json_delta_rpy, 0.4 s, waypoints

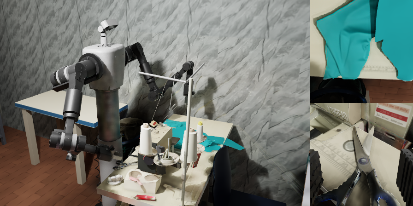R 217 -270 76, 73 55 -42, 60 -80 1, 47. L 479 422 256, -3 0 -100, -2 -100 0, 80. Camera 953 -1610 984, -33 88 -34, 94 35 0

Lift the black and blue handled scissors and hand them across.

{"right": {"position": {"x": 47.4, "y": 33.3, "z": -55.3}, "rotation": {"roll": 0.3, "pitch": 0.1, "yaw": 0.3}, "grip": 0.57}, "left": {"rotation": {"roll": 0.0, "pitch": 0.1, "yaw": 0.0}}}
